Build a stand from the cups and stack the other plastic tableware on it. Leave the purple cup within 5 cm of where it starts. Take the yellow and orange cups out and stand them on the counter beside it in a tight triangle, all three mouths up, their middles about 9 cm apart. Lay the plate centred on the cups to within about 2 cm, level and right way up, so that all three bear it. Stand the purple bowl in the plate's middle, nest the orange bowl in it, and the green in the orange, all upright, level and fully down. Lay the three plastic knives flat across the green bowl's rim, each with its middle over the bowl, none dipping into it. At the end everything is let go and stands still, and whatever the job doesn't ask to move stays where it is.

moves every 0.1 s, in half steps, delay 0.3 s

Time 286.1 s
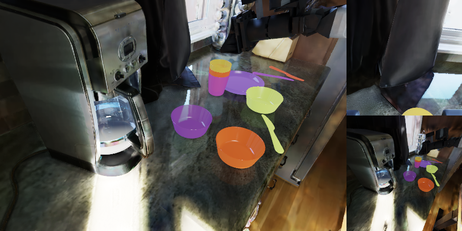C537 R540552415432532566566488574025

R482574516494500494500
R486566512494500494500
R490556508494500494500
R490550506494500496500
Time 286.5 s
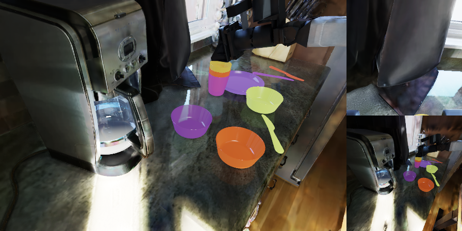C537 R535561421433535565566489574025

R492546506494500496500
R492546506494500496500
R492548506494500496500
R494544506494500496500
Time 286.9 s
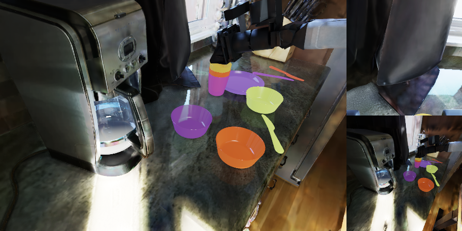C537 R534563421433535565566489574025

R496532502
R498514500
hold
hold
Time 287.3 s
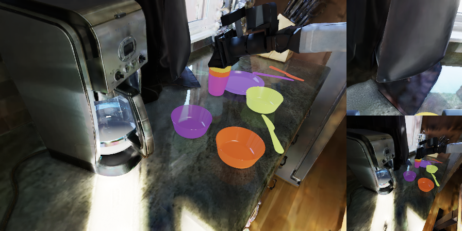C537 R533567422433537564566489575025

hold
R502500498500500500474
R502500498500500500474
R502502498500500500488
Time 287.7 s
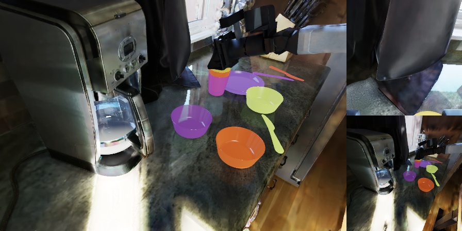C537 R533569422433538564566489575025

hold
hold
hold
R506458494502500500498
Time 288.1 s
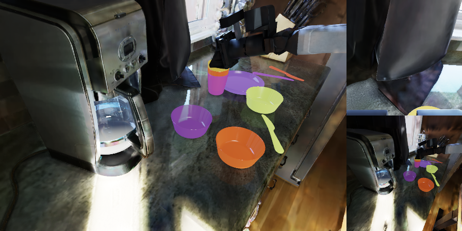C537 R533569422433538564566489575002

R510416490504500502498
R512416488498500498498
R514416486494500494498
R510410490496500494498
